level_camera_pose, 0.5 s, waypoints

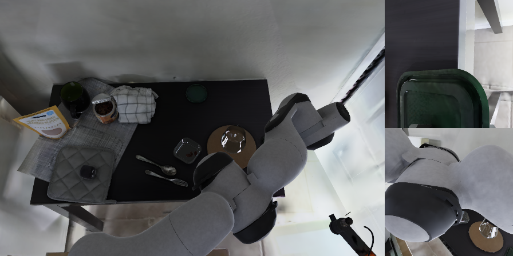R 325 1107 469, -46 89 -1, 88 46 5, 28. Camera 1126, 0 90 44, 100 0 0
R581777367454589499588546505028

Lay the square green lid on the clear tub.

R582775366455589496589545507020
